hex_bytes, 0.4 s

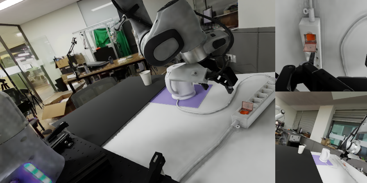R 229 265 463, 37 92 14, -49 7 87, 87. Camera 391, -11 36 93, 95 30 0

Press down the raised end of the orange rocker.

8247CA90680080080001B
